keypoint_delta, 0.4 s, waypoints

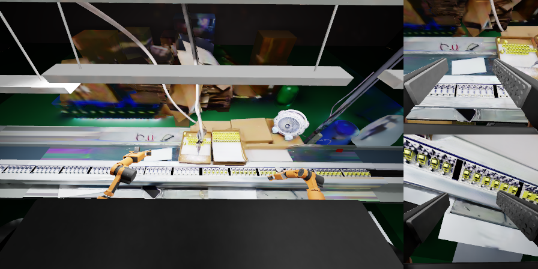R 531 984 382, 3 94 33, 94 -13 30, 73. L -383 809 490, 1 69 73, 100 0 -1, 72. Base. Camera 1229, 0 79 61, 100 -1 0

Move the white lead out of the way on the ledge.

R529552431496503453490515473 B500500500
